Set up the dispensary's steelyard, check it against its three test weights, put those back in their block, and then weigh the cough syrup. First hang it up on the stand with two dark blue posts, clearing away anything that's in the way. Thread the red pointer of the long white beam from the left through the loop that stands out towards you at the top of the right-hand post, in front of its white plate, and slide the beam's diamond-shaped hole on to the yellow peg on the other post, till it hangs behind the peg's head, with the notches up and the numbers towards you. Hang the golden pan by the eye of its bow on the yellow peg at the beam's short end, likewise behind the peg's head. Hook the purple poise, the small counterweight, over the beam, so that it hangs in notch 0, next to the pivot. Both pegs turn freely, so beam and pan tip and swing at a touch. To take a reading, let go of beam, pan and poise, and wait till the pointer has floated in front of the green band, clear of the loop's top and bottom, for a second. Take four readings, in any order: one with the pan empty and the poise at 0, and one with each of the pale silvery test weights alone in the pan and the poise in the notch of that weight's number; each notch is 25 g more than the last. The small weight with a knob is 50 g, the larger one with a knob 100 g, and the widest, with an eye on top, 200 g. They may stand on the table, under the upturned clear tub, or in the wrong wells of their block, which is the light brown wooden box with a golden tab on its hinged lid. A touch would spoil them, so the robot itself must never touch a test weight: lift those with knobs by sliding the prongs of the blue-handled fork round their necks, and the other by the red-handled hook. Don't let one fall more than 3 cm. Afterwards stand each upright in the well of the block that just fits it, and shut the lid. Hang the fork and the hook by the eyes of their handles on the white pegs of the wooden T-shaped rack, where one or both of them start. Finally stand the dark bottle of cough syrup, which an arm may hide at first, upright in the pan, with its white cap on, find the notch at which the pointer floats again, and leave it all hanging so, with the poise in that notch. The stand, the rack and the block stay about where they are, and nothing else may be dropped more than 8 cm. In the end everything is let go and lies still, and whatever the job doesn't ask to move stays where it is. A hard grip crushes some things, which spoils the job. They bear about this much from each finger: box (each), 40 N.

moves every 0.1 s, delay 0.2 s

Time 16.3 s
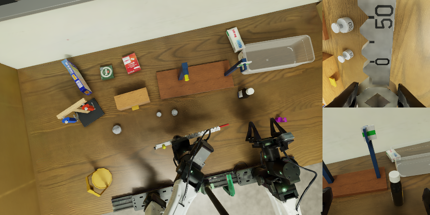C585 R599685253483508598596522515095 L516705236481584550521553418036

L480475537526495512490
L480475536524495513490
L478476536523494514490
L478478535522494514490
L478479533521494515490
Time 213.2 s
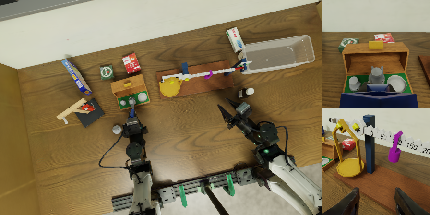C585 R560686272438522575577499564037 L468700264480527594598499521014

L494508511
L494507509
L494506509
L494508508
L495509507
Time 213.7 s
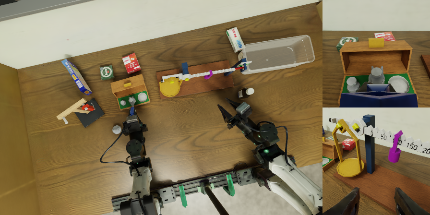C585 R560686272438522575577499564037 L468704266480526594598499521014

L495508507
L495506506
L495504506
L495502505
L495502506
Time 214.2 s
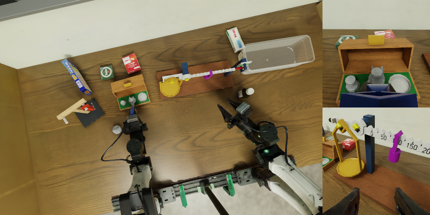C585 R560686272438522575577499564037 L468706266480526594598499521014

L495502506
L495502506
L495501504
L497499503
L498499502
hold
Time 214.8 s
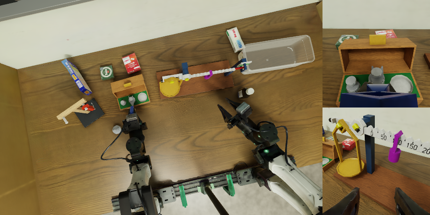C585 R560686272438522575577499564037 L467706267479527594598499522014

hold
hold
hold
L500505499499499500490
L500510499497499499490
L501509499
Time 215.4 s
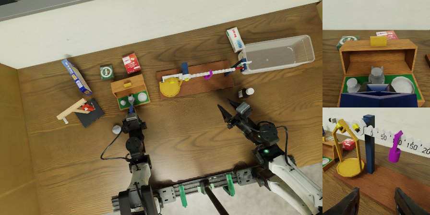C585 R560686272438522575577499564037 L466706268479527594598500522014

L502507499
L502508499498501499490
L502509499
L503509498497501499490
L503509497497501499490
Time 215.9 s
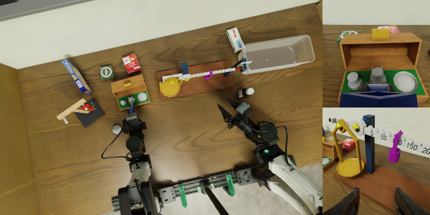C585 R560686272438522575577499564037 L466710267478530593597500523014

L503508496
L503508496
L503507497
L503507496
L503507496
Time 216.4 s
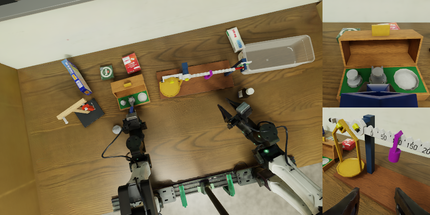C585 R560686272438522575577499564037 L466711267478530593597500523014

L503507496
L503506496
L503505496
L502505497
L502505497
L502505497
L502504497
L502504497
L502503498
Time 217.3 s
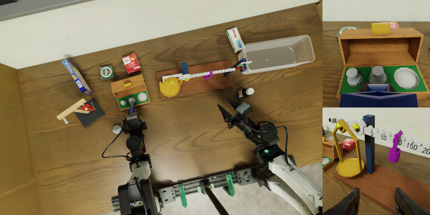C585 R560686272438522575577499564037 L466712267478531593597500523014

L502502499
hold
hold
L501498496
L502495492
L504493490499500499490
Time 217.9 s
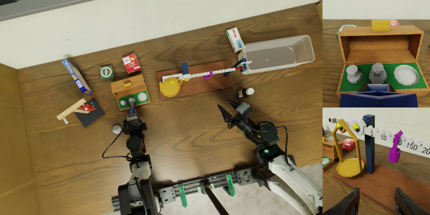C585 R560686272438522575577499564037 L466713266478532592597500523014

L506493488
L505494489
L504494490
L503494492
L503496493
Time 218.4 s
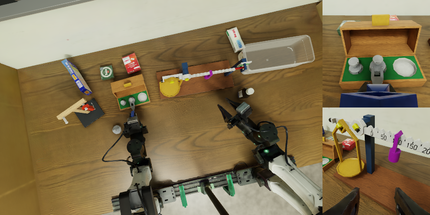C585 R560686272438522575577499564037 L467712262478534591597500523014

L503498493501501500490
L503498494
L502494498
L501493501503500501490
L500494501
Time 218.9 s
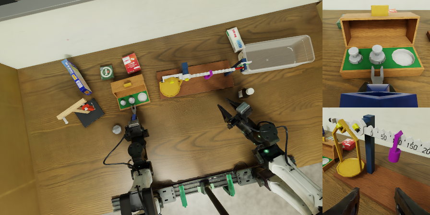C585 R560686272438522575577499564037 L468714258479536591597500522014

L500494502
L500494502
L500494502
L500495501
L500496501
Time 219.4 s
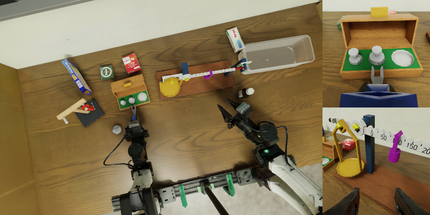C585 R560686272438522575577499564037 L468713258479535591598500522014

L500496501
L500497501
L500497501
L500497501
L500497501
L499497500
L499497500
L499497500
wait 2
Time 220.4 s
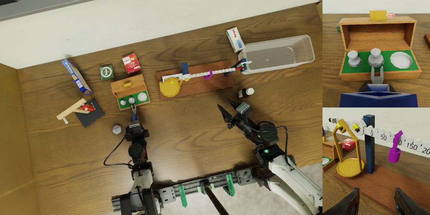C585 R560686272438522575577499564037 L469712259480534592598500522014

hold
hold
L500491496
L501481492
L488468487499497499490
L473462484497494498490
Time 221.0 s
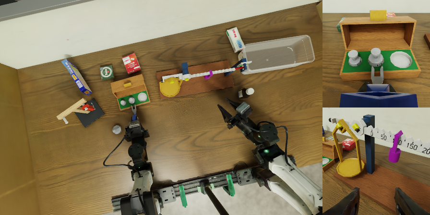C585 R560686272438522575577499564037 L469710257480536591598500522014

L462470488496493497490
L458472499499494498490
L458481503498495498490
L459490500496496497490
L459492500495496497490
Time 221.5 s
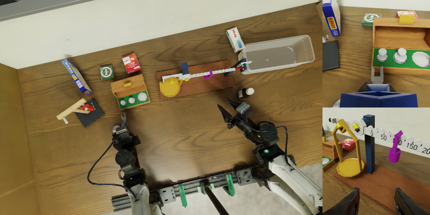C585 R560686272438522575577499564037 L455704249470547583594499535014

L458495501495496497490
L473497504497499498490
L472497503496498497490
L467497501495497496490
L456494499494495496490
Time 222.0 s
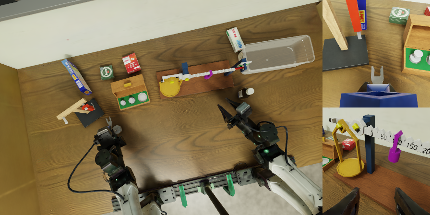C585 R560686272438522575577499564037 L441704246465555576590499543014

L454493499494494497490
L454494499494495497490
L454495499494495497490
L454496500494495497490
L457496502495495497490
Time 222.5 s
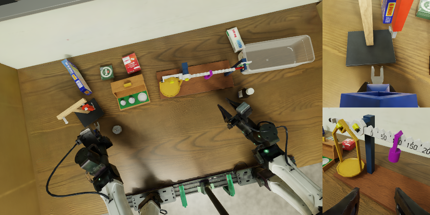C585 R560686272438522575577499564037 L423703242461566564585499553014

L462496504496496498490
L473497504498498499490
L479499509
L482500513
L482501515
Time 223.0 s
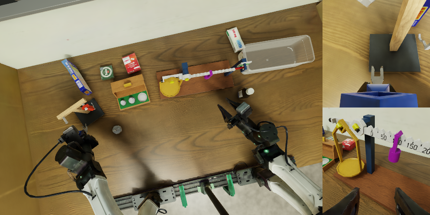C585 R560686272438522575577499564037 L412702242459570558582500557014

L485501513
L488500513
L490500512
L490501512
L490501512
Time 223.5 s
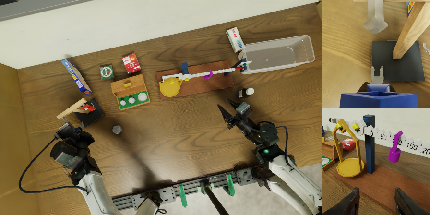C585 R560686272438522575577499564037 L408702245459570558582501557014

L491502513
L492502513
L493502511
L494502509
L495502508
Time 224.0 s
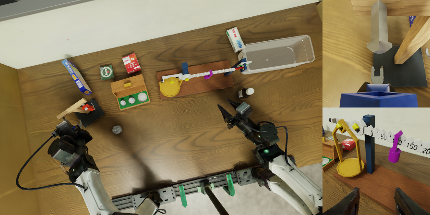C585 R560686272438522575577499564037 L406702247459570558582501557014

L496502507
L496501507
L497501506
L498500504
L499500502
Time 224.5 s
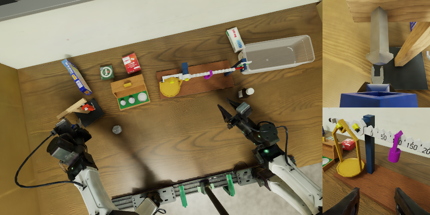C585 R560686272438522575577499564037 L405702249459571558582501557014

hold
hold
hold
L498500502
L497500505
L496500507
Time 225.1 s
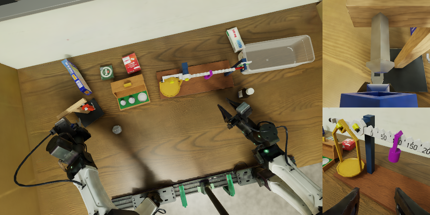C585 R560686272438522575577499564037 L405702249459571558582500558014

L496500507
L495500506
L495500506500501501490
L497500504
L499501502
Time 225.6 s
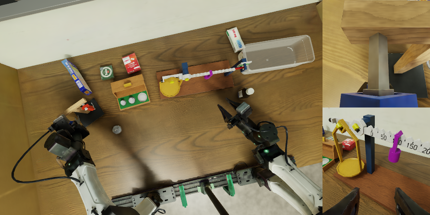C585 R560686272438522575577499564037 L403702252459571558582500557014

hold
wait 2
L497499503
L496499505
L496499505
L496500505
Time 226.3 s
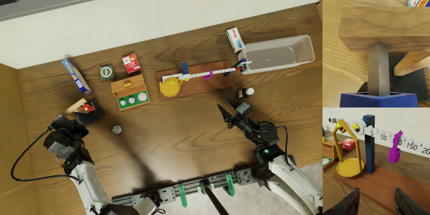C585 R560686272438522575577499564037 L402703254460570558582500557014

L496500505500501501490
L497500504
L498501502
hold
hold
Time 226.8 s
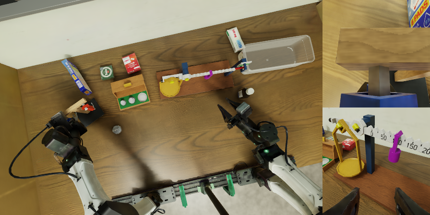C585 R560686272438522575577499564037 L401703256460570559582500557014

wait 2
L500500501
L500501500
L500501500500500500533
L500501500500500500533
L500501500500500500523
hold
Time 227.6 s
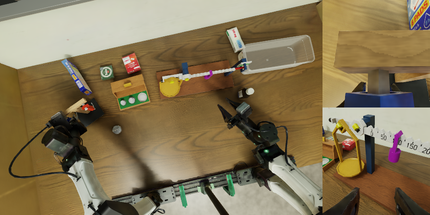C585 R560686272438522575577499564037 L401703256459570559583500556045

hold
L501502499
L501502499
L501502499
L501502499
L501502499
L501502499
L501502499
L501502499
L501502499
L501502499
L501502499
L501502499
L501502499
L501502499
R497501503500504501500 L503495493
R494503506500507501500 L506487487
R491508512500513502500 L511478481
R489510517500519503500 L514466478
R490510523500524504500 L512459480503499503500
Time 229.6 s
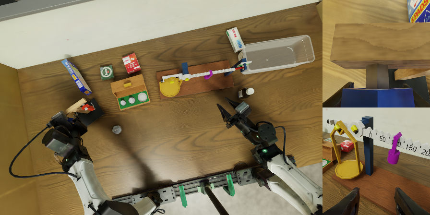C585 R558686273441520578579499561037 L403704254461573557583500556045

R493507527501527505500 L509461482503499503500
R495505529502529505505 L506476486
R495507528502530505505 L503487489
R497506527502527505500 L502492491
R500504524502522504500 L502492492
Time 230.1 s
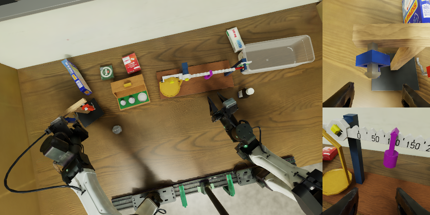C585 R551692282462517591592501538041 L406694250460571558583501556045

R502502521502517504500 L501491492
R500500516502513503500 L501491493
R498500512501508502500 L501491495
R497499510501505502500 L501493497
R497499509501503502500 L501498499
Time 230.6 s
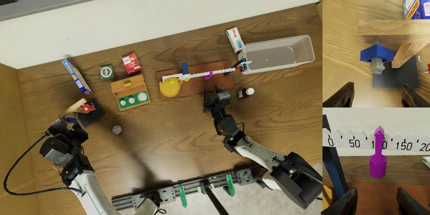C585 R551694290481515597598503519041 L406692248459570558582501557045

R497500509
R497500510
R498499510
R500499508
R500499506
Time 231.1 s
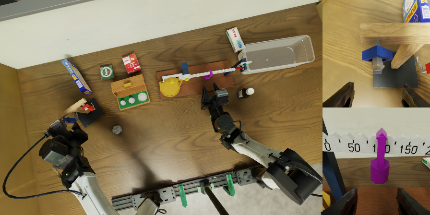C585 R549694293482514597598503518041 L406691248459570559582501557045

R499499505
R499499504
R500500504
R500500504
R500500503
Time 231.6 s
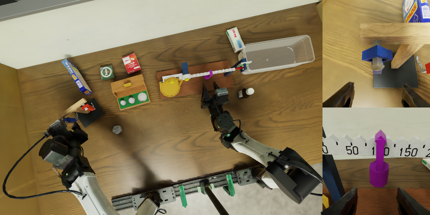C585 R550694294483514597598503517041 L406691248459570559582501557045

hold
hold
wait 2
R499501507
R498501512
R497502514
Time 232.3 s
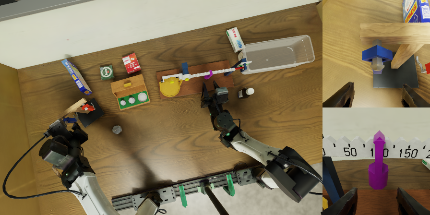C585 R549694295483514598599504516041 L406691248459570559582501557045

R497502509
R497502507
R497502507
R498503508
R498504508
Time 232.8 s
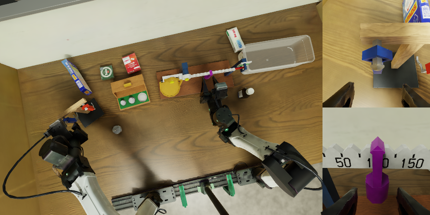C585 R549694300483513598599505516041 L406691248459570559582501557045

R498505508
R498504506
R498504503
R498504500
R499504499
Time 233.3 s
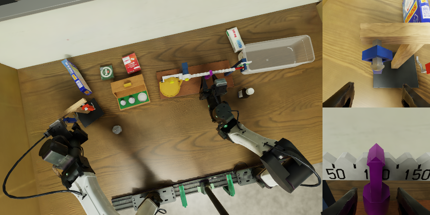C585 R548694303483512598599506516041 L406691248459570559582501557045

R499504499
R499503499
R499503499
hold
hold
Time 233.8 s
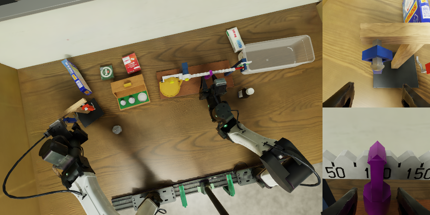C585 R548695303483513598599505516041 L406691248459570559582501557045

hold
R500501500500501499460
R500501500500501499460
R500500500500501499478
R500500500500501500478
R500500499500501500478
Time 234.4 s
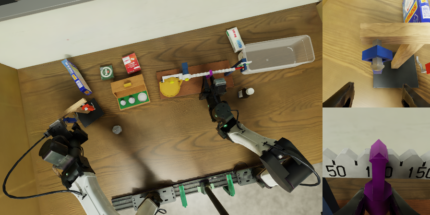C585 R548695303483514598599505516024 L406691248459570559582501557045

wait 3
R502500500
R502500501
R502500500
hold
R502492500500500499490
R502484500501500498490
R501477499502499497490
R501472499503499497490
R501471499504499499490
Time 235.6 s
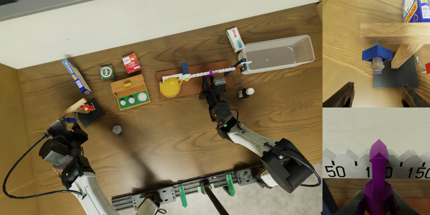C585 R549695303485516598599502515024 L406691248459570559582501557045

R500470500505499501490
R504473501505498502490
R509476502505498503490
R516478503505498503490
R523481504505499503490
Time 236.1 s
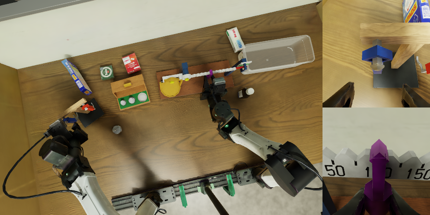C585 R549694303485518597599497515024 L406691248459570559582501557045

R520484501504498503490
R516485499503497502490
R515484499503496502490
R514483499503496502490
R511483498503496502490
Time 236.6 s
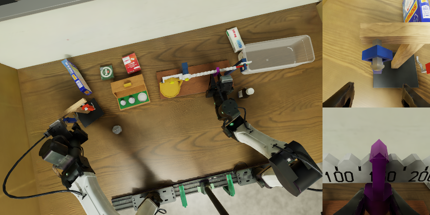C585 R557693305488516598599498513024 L406692248459570558582501557045

R510484497503497502490
R509485497504496502490
R509485497504496502490
R510486497503496502490
R510485497503496502490
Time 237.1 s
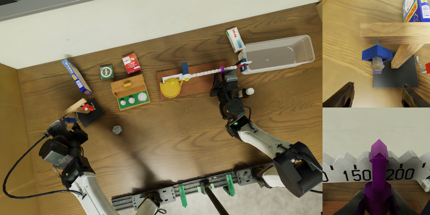C585 R561692306487516598599498513024 L406692248459570558582501557045

R508484497504497503490
R504484496504496503490
R500485495503496502490
R500486495503496502490
R500485495503496502490
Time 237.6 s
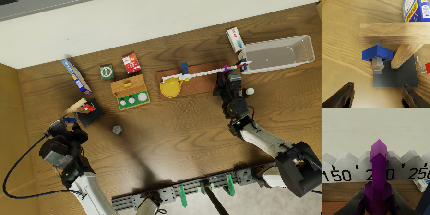C585 R563692307488516598599498512024 L406692248459570558582501557045

R500485495503496502490
R499487497503496502490
R499492498502497501490
R499498499
hold
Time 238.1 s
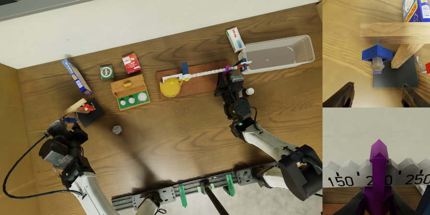C585 R563689306485513598599500516024 L406692248459570558582501557045

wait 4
R501504500499501500490
R501509500498501499490
R501509500
R501512500497500499490
R501514500497500498490
R501517500496500498490
R500519500496500498490
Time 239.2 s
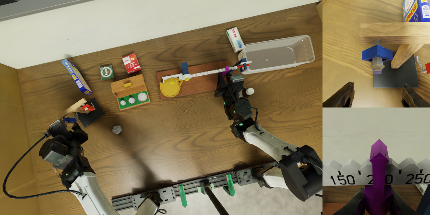C585 R564690305484514598599499517024 L406692248459570558582501557045

R500521500495500498490
R500523500495500497490
R500522500495500497490
R500522500495501497490
R500521500496501498490
R500520500496501498490
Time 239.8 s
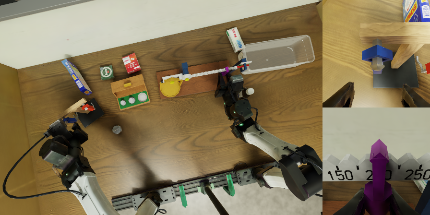C585 R564690305484514598599499517024 L406692248459570558582501557045

R500521500495501498490
R500520500495501498490
R500516500496501498490
R500510500
R500504500
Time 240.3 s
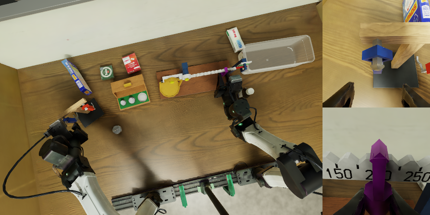C585 R564694305484518597599498517024 L406692248459570558582501557045

hold
hold
hold
hold
hold
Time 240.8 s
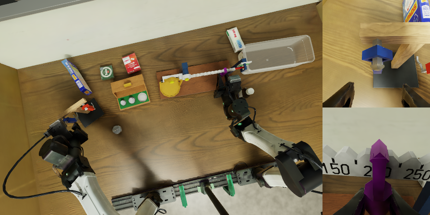C585 R564696305485519597599497516024 L406692248459570558582501557045

R500499501500500500514
R500499501500500500514
R500499501500500500512
hold
hold
R498499500
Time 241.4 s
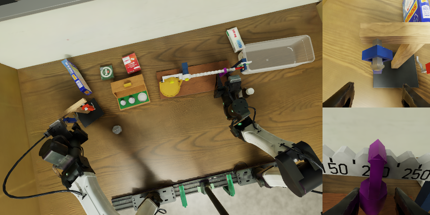C585 R564696305485519597599497516036 L406692248459570558582501557045

R498498500
R498499500
hold
R499498501
hold
R499498500
R498498500
R499498500
hold
hold
R499498500
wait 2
R500495490 L511499506
R501492480 L521498512500501499500
R504492470501499501500 L532499517
R506495464 L541500520
R509500465500500500500 L539498517500499499500
R507499465499496500500 L534496519
R504496465499492500500 L530498521501496501500
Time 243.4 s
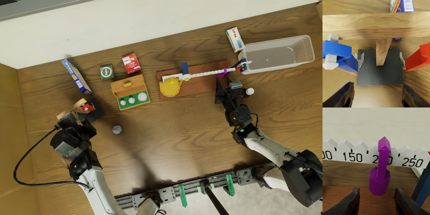C585 R564694296482519596598497519036 L418695255464573558585500553045

R501495471500491500500 L524500517501496500500
R496495472499485500500 L509505514501496500500
R494496471498481498500 L495511512501496500500
R492492469498478498500 L493512508
R493491473499479498500 L497505505
